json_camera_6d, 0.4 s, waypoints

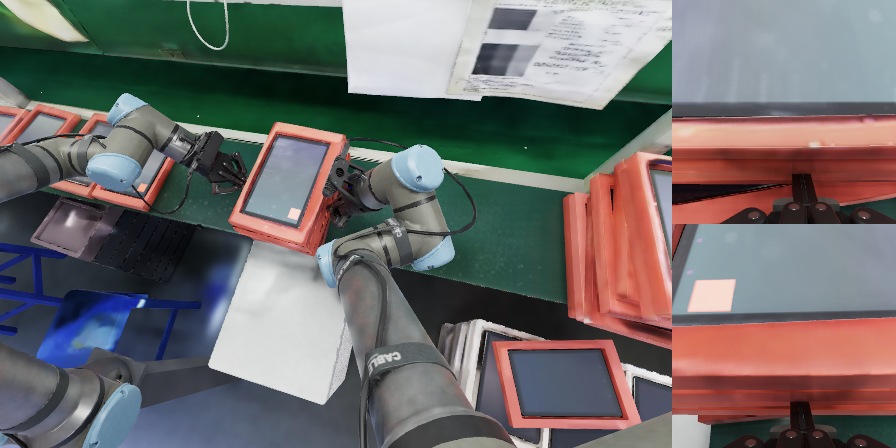R -11 -38 719, -48 14 87, 32 -89 32, 0. L -228 -97 778, 68 45 59, -32 89 -32, 0. Camera 739, -12 -38 -92
{"right": {"position": [-0.011, -0.038, 0.719], "rotation": [-0.819, -0.427, -0.383, 0.316, -0.893, 0.321], "gripper": 0.000}, "left": {"position": [-0.228, -0.097, 0.778], "rotation": [0.665, -0.029, -0.746, -0.317, 0.894, -0.317], "gripper": 0.000}}

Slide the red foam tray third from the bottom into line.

{"right": {"position": [0.003, -0.045, 0.727], "rotation": [-0.818, -0.429, -0.384, 0.316, -0.892, 0.322], "gripper": 0.000}, "left": {"position": [-0.232, -0.109, 0.788], "rotation": [0.664, -0.031, -0.747, -0.317, 0.893, -0.319], "gripper": 0.000}}
